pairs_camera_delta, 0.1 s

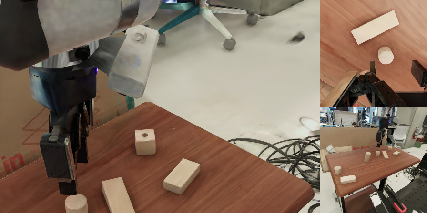R -107 81 667, 1 85 52, -9 52 -85, 59. Camera 508, 0 -84 -54

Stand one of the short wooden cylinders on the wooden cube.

position x=-3 y=-2 z=+2 rotation rx=+0.7 ry=-0.7 rz=-0.2 grip=-1
